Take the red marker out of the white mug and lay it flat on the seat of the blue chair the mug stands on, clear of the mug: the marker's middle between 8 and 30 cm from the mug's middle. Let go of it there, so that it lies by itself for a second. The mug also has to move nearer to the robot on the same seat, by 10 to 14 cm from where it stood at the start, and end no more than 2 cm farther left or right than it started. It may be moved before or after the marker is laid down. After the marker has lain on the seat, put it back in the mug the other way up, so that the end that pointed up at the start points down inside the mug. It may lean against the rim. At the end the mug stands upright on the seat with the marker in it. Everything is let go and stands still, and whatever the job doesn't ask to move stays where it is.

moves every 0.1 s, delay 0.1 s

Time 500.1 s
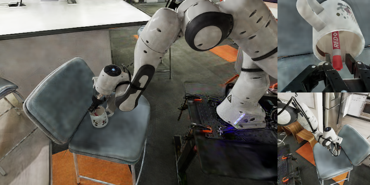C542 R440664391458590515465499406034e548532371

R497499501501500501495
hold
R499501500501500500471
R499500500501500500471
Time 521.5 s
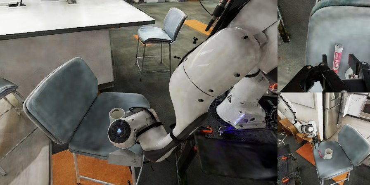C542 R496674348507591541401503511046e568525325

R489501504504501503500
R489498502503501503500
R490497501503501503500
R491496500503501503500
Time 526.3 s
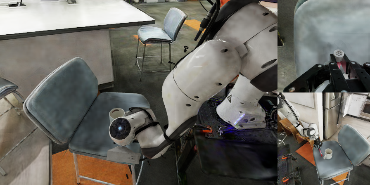C542 R491678353502593537401498512018e564528329

R512426511471499501490
R512429512471499501490
R512431513471498502490
R510436514472498503490
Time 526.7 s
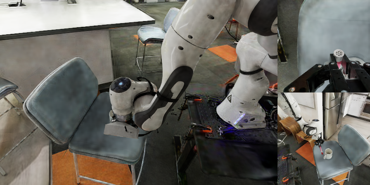C542 R490661357501600509401500515018e565509350

R508439516473497503490
R505445518473497503490
R504449519473497502490
R500455520473497502490
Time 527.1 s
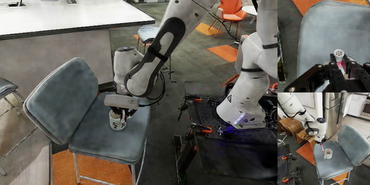C542 R487645363495598480401499515018e571499370

R495459521473496502490
R488466522473496502490
R484472522474497502490
R487482514480497501490
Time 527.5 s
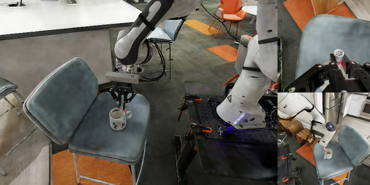C542 R484634371492589455401499515018e575496383

R485492510485497500490
R485499505488497500490
R484501503490497500490
R486501504491497499490
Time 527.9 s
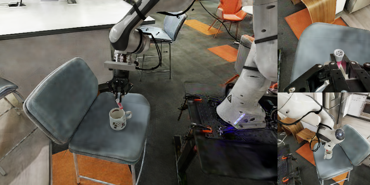C542 R480630377490581442401499515018e573499390

R491501503493497499490
R494503501495497499490
R496504499497498499490
R497505498497498498490
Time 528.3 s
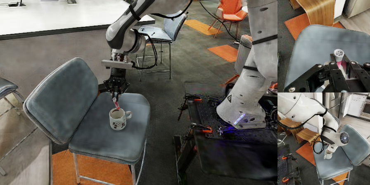C542 R476631379490578438401499514018e570503392

R497505498498498498490
R498505499498498498490
R500505499498498498490
R502506498498498498490
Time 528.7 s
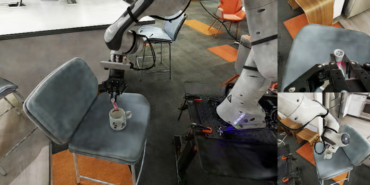C542 R474633380490578438401499514017e568505393

R503504498498498498490
R504502498498498498490
R504500498498498498490
R504499498498498498490
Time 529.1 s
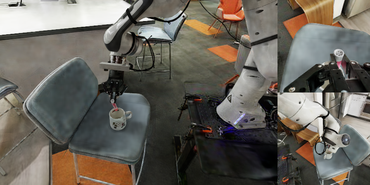C542 R473634380490577438401499515017e567506394

R504499498498498498490
R505499498498498498490
R504499499
R504500500
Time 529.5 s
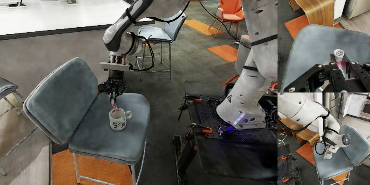C542 R473634379491577436401500514017e567506394

R502500501
hold
hold
hold
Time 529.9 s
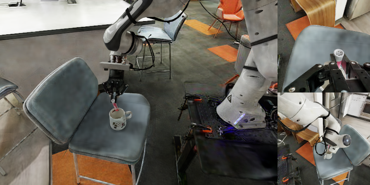C542 R474634379492576436401501513017e567507394

hold
hold
hold
hold
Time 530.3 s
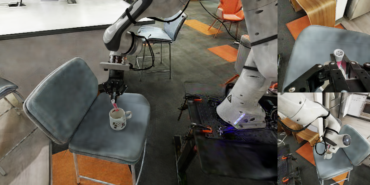C542 R474634379492576436401501513017e567507394

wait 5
R500507500
R500514500
R500528500
R499540501
R497541501
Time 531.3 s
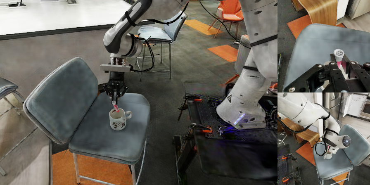C542 R475638379494576436401502512017e565508394

R495542500
R493538500
R492533499
R491522498
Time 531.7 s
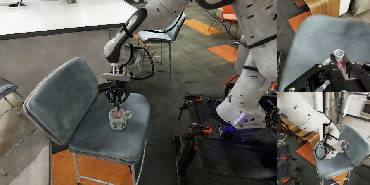C542 R477650380495577436401503511017e561515396

R491518498500502503490
R491515498500502503490
R491514497500502502490
R492514497500502502490
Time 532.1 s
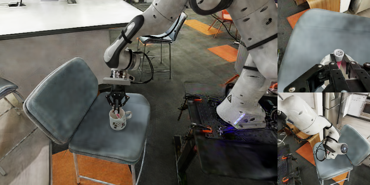C542 R476656380495577437401503511017e559519396

R492511497500502502490
R493510498500502502490
R493510498500502502490
R494510498500502503490
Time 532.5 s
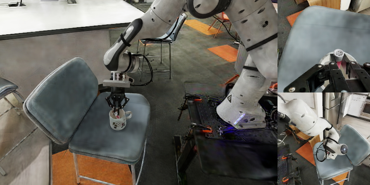C542 R476659379496577437401503510017e557522397

R494508498500502503490
R494507498499503502490
R494505498499503502490
R493503498499503502490
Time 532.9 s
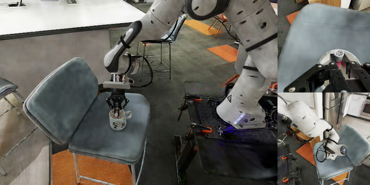C542 R476661380496577437401503510017e557523397

R494502498499503502490
R494501498499502502490
R494501498499502502490
R494500498499502502490
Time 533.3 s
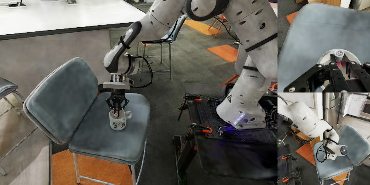C542 R476662380495577437401503510017e556524397

R495501498500502502490
R497501498
hold
hold
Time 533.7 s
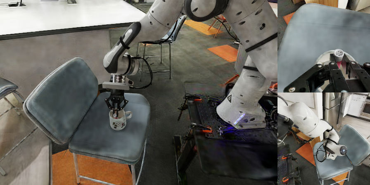C542 R474662379493577437401501512017e556524397

hold
R502499501
R502499501
R502499501
R502499500
R502499500
R502499499
R502499499
R501499500
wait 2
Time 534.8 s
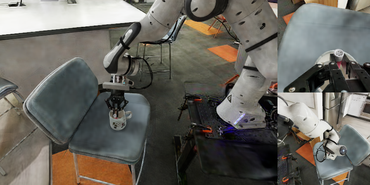C542 R474662379493577437401501512017e556524397

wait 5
R501498500500500500514
R501498500500500500514
R501499500500500500514
R501499500500500500506
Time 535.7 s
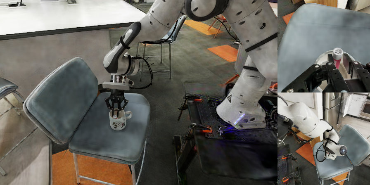C542 R474662379493577437401501512029e556524397

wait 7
R500493503
R500486507
R502467515500500500507
R504450522499500499507
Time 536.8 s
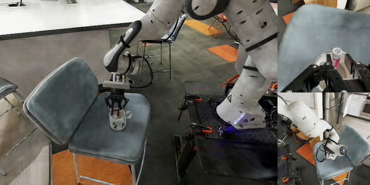C542 R474660380492577437401500513033e557522397

R507443524499499499540
R510442524499499498540
R511454518500499496540
R512466513500500495537
